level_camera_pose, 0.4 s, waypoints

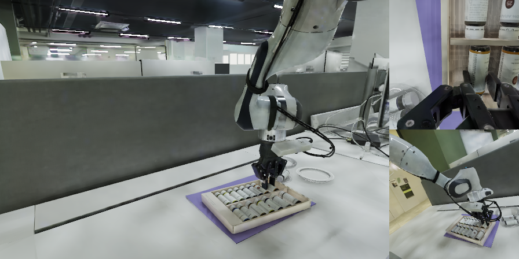R 250 378 722, 0 100 -1, -92 0 -40, 22. Camera 404, -1 23 97, 100 2 0
R563595431500600499408500460022

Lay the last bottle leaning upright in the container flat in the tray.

R562595431500600499408500460037
